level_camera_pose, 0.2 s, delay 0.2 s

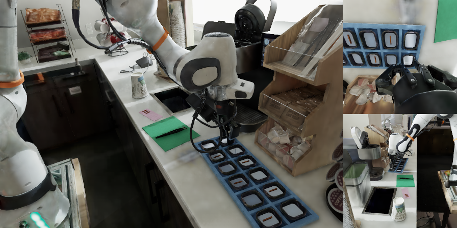R 148 447 605, 12 99 3, -31 1 95, 41. Camera 468, -4 49 87, 100 9 0
R537612401512599503469501595041

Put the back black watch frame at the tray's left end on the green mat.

R537611401511599504469500595001
